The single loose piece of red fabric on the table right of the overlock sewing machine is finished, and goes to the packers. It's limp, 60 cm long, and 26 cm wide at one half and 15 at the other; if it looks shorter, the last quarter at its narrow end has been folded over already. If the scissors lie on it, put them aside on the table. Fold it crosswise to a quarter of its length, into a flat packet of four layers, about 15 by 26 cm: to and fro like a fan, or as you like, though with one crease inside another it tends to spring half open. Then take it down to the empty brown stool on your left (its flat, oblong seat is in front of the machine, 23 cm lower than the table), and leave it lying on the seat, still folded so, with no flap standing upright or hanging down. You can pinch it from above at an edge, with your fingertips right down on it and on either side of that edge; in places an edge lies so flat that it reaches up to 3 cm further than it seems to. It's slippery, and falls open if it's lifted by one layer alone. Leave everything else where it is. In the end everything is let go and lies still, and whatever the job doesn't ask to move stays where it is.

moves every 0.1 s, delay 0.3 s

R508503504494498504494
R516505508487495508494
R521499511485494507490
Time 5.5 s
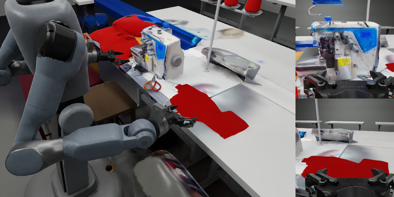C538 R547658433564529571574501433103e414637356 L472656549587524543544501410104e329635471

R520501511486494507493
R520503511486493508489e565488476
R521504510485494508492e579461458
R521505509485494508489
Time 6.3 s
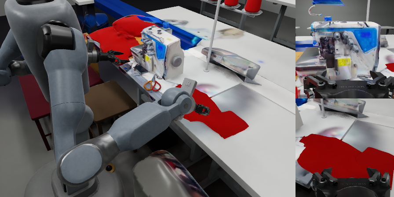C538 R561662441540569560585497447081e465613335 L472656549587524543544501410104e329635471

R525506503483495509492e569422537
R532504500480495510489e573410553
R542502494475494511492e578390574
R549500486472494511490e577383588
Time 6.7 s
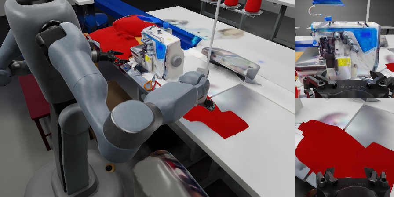C538 R564666447528581551589498455069e492587336 L472656549587524543544501410104e329635471

R560494475469495508493e570378596
R566485461471498503500e553383582
R572475450474501497500e535392566
R571469447480504494500e519409547
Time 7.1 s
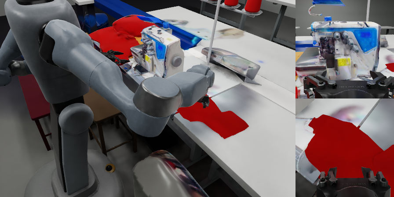C538 R559674459510588547593509464057e507575350 L472656549587524543544501410104e329635471

R557470455487505493500e506432531
R537482476491502497500e505461530
R512498494494499501500
R508501502495498502493
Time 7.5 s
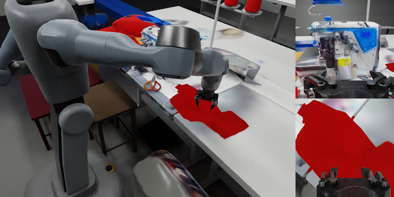C538 R576668449511595528593500463056e518555367 L472656549587524543544501410104e329635471

R507502500495499503493
R509502501495499502495e507486535
R508503500495498502500e505484538
R510501499494498502500
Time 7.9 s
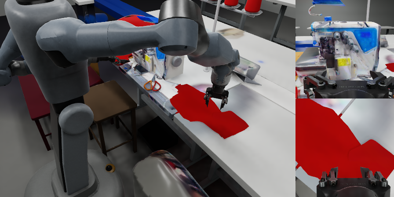C538 R579667448507598521594500465051e520546377 L472656549587524543544501410104e329635471

R510501500495499502500
R507501499496499501500
R503501498e500492516
R501501498e499492511
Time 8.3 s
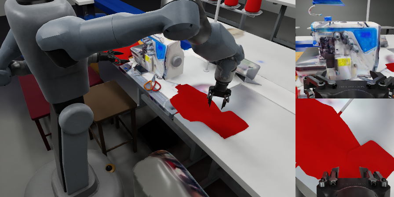C538 R582668449503599514595502468050e522542389 L472656549587524543544501410104e329635471

R502500498
hold
hold
hold
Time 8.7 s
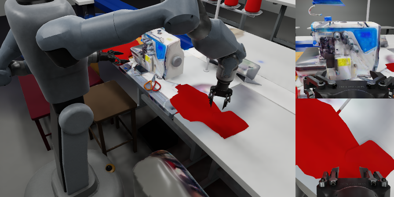C538 R582669449503599512595501468050e522541394 L472656549587524543544501410104e329635471

hold
R501513504
R502525508
R501521506
R502515505e502504518
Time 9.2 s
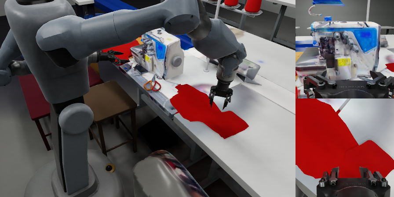C538 R583670450503599512595501468050e522542395 L472656549587524543544501410104e329635471

R504515506501501499500e501503520
R502517502
R502514499
R502508501
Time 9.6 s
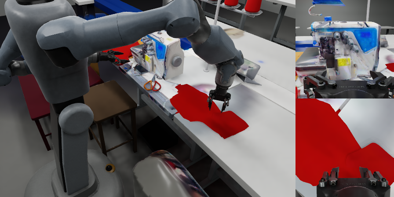C538 R583678453503599513595502468050e524546400 L472656549587524543544501410104e329635471

R502506502e500500513
R502506502e500499515
R501507498
R501507498
